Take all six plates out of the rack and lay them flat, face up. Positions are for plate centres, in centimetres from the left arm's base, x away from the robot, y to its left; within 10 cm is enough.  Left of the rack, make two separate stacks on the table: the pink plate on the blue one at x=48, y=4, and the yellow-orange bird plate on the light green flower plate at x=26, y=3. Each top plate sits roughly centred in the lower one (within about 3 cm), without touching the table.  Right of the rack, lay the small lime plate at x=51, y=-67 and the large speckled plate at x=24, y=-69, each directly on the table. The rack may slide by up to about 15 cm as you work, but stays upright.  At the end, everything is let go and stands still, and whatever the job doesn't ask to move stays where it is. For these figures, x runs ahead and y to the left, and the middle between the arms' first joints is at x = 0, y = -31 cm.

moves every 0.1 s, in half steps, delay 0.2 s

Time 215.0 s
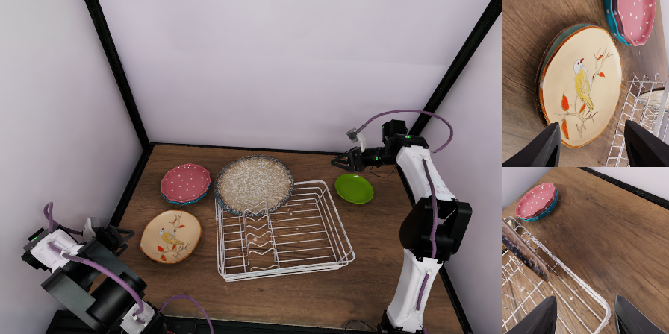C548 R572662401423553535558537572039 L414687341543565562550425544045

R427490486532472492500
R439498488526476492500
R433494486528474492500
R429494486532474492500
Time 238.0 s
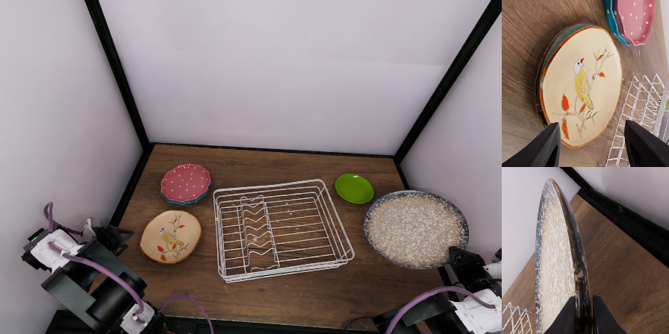C548 R645676328516542590558569458008 L414687341543565562550425544045

R435566478516492559493
R428582470516496563493
R425564483518492561493
R417560487522492563493
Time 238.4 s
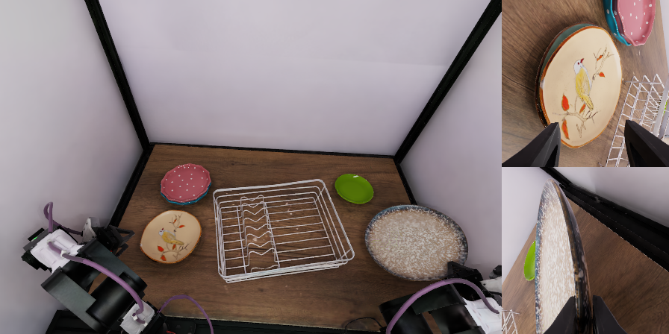C548 R647687322519546587552570451008 L414687341543565562550425544045

R415552491524494563493
R415554491526496565493
R412554497526498563493
R412550505522494557493
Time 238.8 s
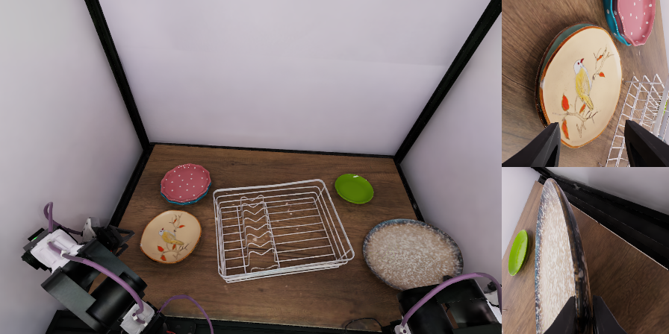C548 R647697316518550585545572448008 L414687341543565562550425544045

R414550507519494553493
R418548505515496551493
R418548507513496547493
R422546507511494543493
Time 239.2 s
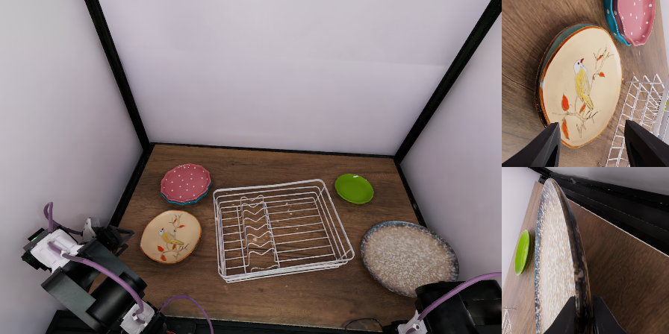C548 R645702315516547587538578451008 L414687341543565562550425544045

R424546507509494542493
R426548505505494542493
R426548505504494540493
R426550505502494538493
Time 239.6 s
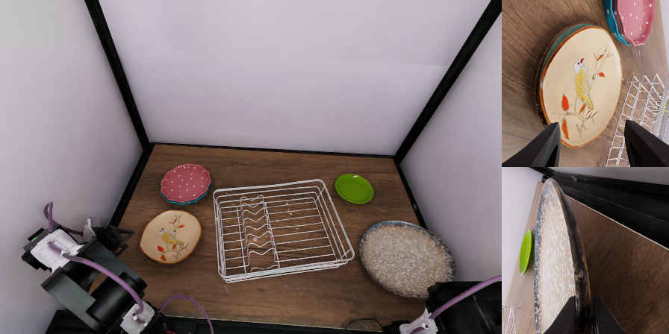C548 R645705315515544589536581454008 L414687341543565562550425544045

R428548502500494536493
R428542502498494534493
R430538500498494532493
R430538500498494534493
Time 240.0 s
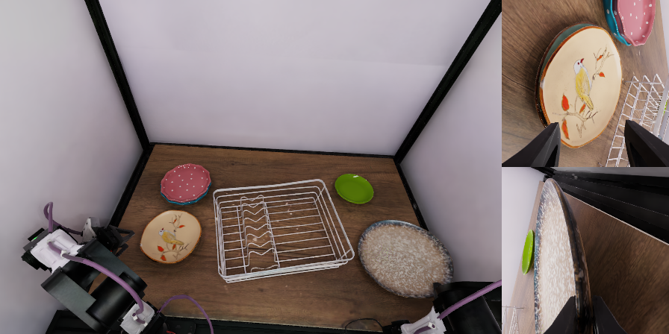C548 R644706316514542590534583456008 L414687341543565562550425544045

R432538500498494534493
R432538500496494534493
R434536500496494532493
R442526500496494526493
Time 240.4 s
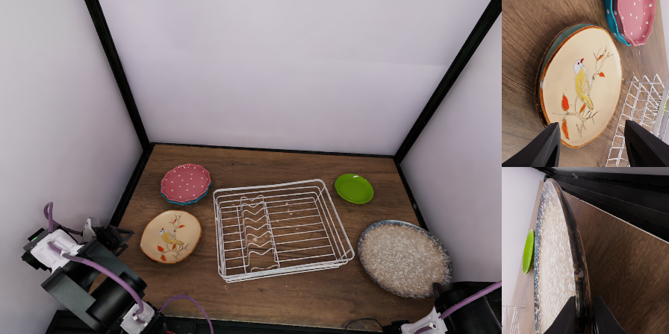C548 R644707316513541590533584457008 L414687341543565562550425544045

R452518499495496522493
R464512498497496520493
R470510498497498518493
R474508500497500518493
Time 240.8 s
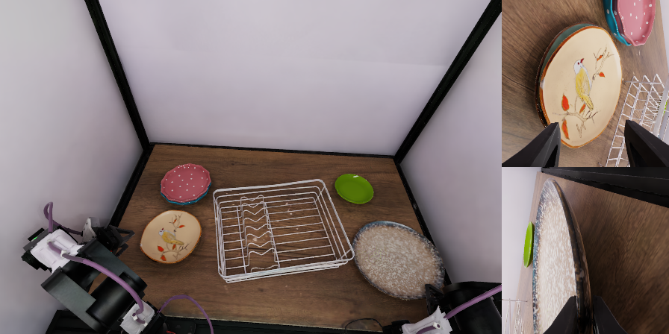C548 R639710316510542590529585457008 L414687341543565562550425544045

R480506499497500516493
R486504499497502514493
R490502499499502512493
R494500500499502510493
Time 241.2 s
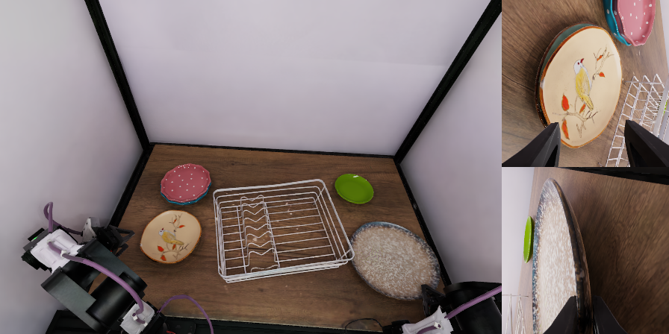C548 R637711316507543590527586457008 L414687341543565562550425544045

R496500500500502508493
R498498500500502506493
hold
hold
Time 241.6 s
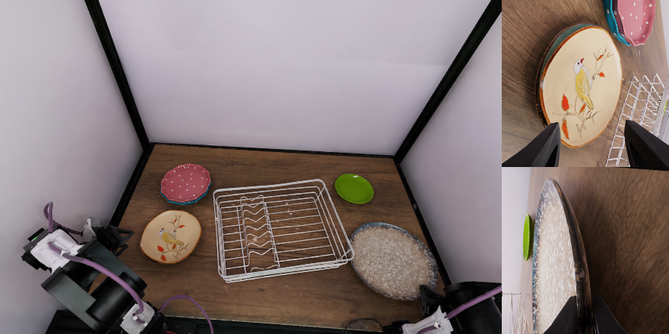C548 R636711315506544590525586456008 L414687341543565562550425544045

R500496502500502504514
R500496502500502504511
R502494500502502504510
R504490500504502504500
R509488489506502504500
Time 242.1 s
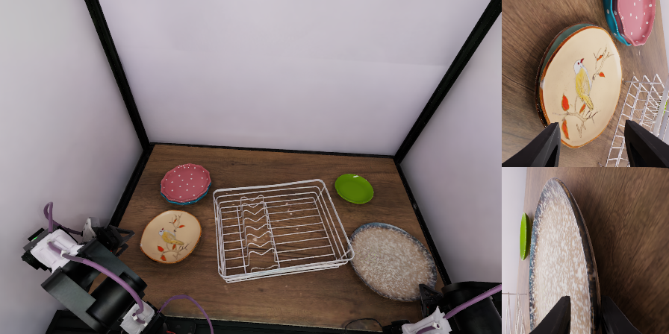C548 R636712315505546589525585454019 L414687341543565562550425544045

R515484479506502502500
R526478466508502502500
R534472460508500498500
R526448468510498497508
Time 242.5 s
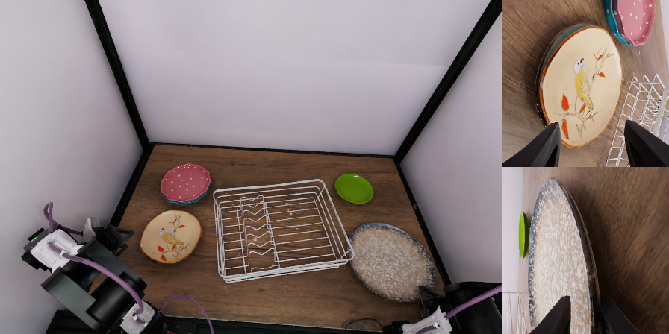C548 R635712313505548588523585453019 L414687341543565562550425544045

R511432477508496500508
R492410495506496504524
R488392503504498506519
R488416505504500506512
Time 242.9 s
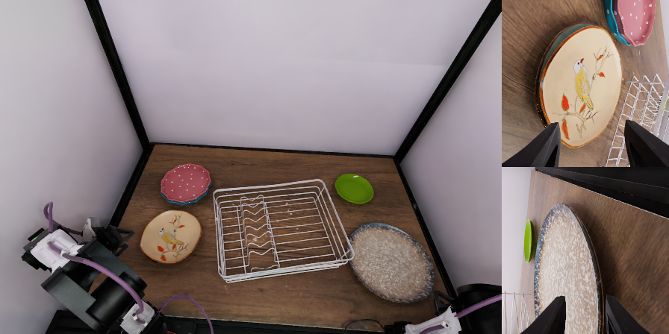C548 R641705308506546589525585454030 L414687341543565562550425544045

R488450505505500510500
R488486503507502516500
R494498500505502514500
R500498500505502510500
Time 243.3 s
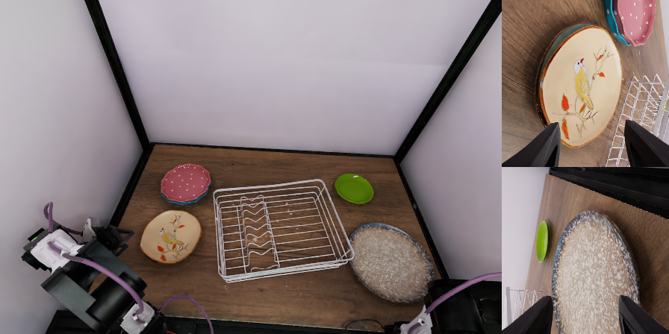C548 R640694308507545589528585455045 L414687341543565562550425544045

R502498500504502508500
hold
R506496500
R506496500
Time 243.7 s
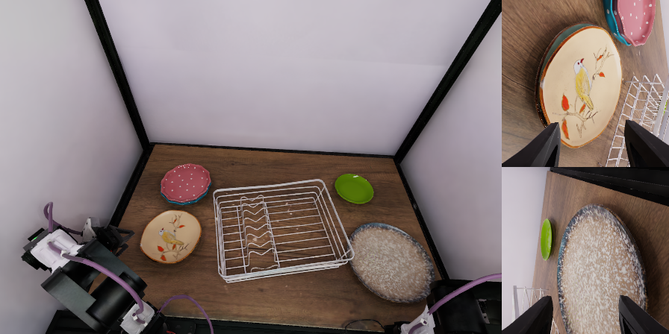C548 R639694309505544589524587456045 L414687341543565562550425544045

R504498500
hold
hold
hold
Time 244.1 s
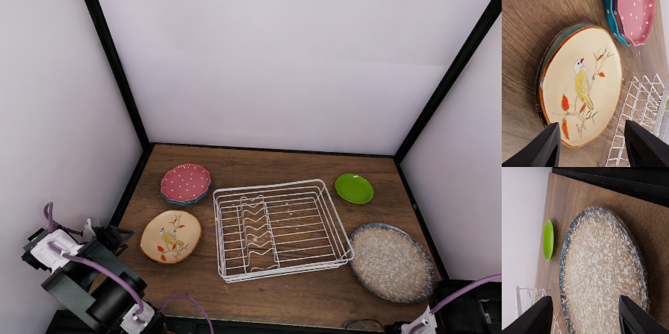C548 R639693309505543590523587457045 L414687341543565562550425544045

hold
hold
hold
hold
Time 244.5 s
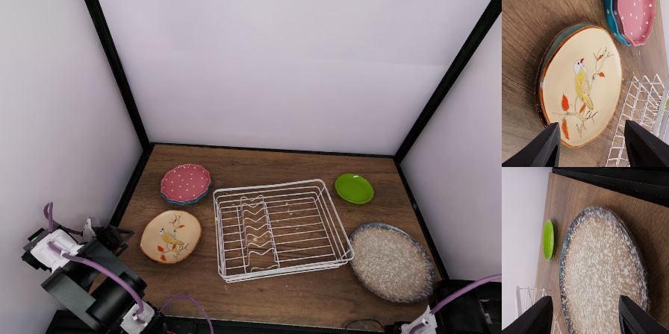C548 R639693309505543590523587457045 L414687341543565562550425544045

hold
hold
hold
hold
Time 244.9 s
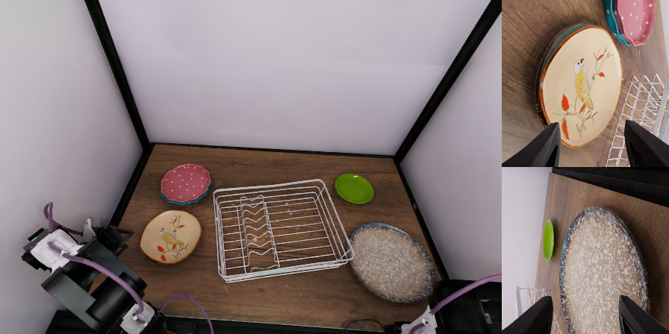C548 R639693309505543590523587457045 L414687341543565562550425544045

hold
hold
hold
hold
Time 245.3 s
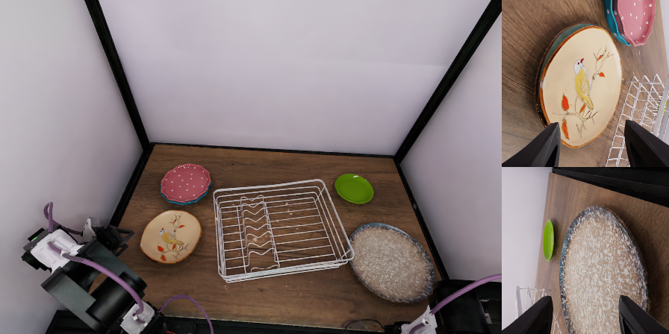C548 R639693309505543590523587457045 L414687341543565562550425544045

done
